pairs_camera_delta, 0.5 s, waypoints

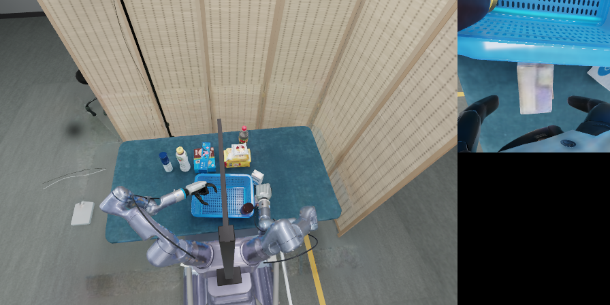R 192 255 1311, 11 50 86, -5 -86 50, 77, tips 7 79 134, 0 143 143, -14 79 95, -27 82 77, -43 81 68. L -92 239 1209, 79 61 5, 52 -73 45, 73, tips 8 81 132, 23 141 144, 25 77 89, 38 78 75, 54 78 64. Camera 1331, -1 -56 -83

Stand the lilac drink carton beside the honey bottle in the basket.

R: position x=+0 y=+0 z=+0 rotation rx=+0.1 ry=-0.2 rz=+0.4 grip=+1 | L: position x=-16 y=-4 z=-3 rotation rx=+1.9 ry=-2.9 rz=-1.6 grip=+7 index index_x=+0 index_y=+0 index_z=+0
